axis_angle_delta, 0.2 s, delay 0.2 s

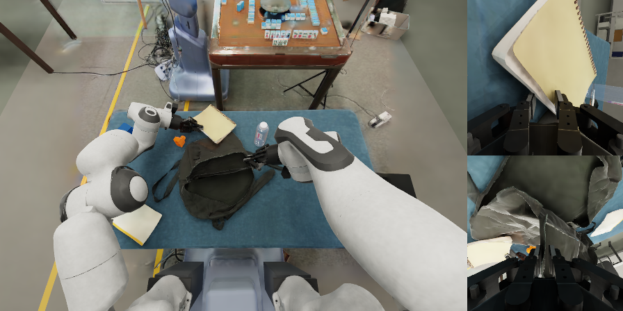R 500 -71 203, 13 73 -67, -85 43 30, 10. L 746 179 36, 5 -82 -56, 2 -56 83, 25. Camera 225 -18 890, 39 1 -92, 0 -100 -1

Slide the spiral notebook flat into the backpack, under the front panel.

right position: 0.0 0.0 0.0; rotation: -0.50 -0.16 -0.85 0.1; gripper: 0.0
left position: -0.3 1.3 -0.2; rotation: 0.72 0.03 -0.70 0.8; gripper: 0.0
